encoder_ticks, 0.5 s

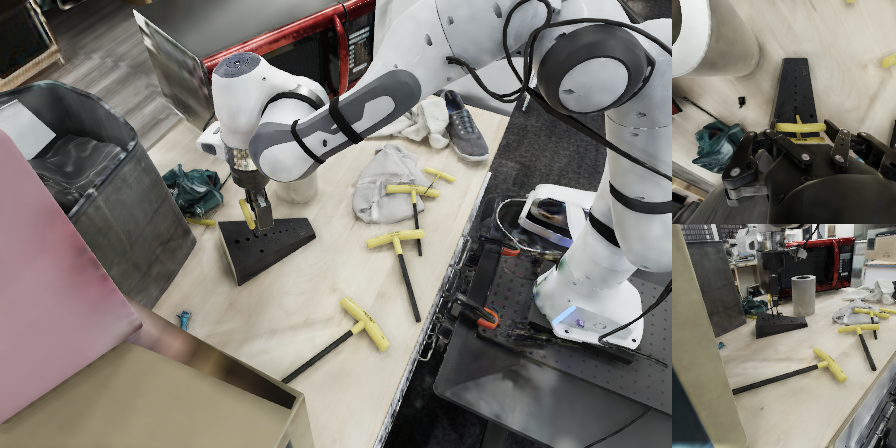R joints 12 26 5 -99 -1 127 -32, 640 195 100, 2 3 -100, -74 67 1, 79. Camera 246 659 824, 26 -56 -79, -90 -43 0
2188,2347,2101,917,2040,3491,1685,79

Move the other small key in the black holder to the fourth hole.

2191,2346,2099,918,2033,3486,1691,84
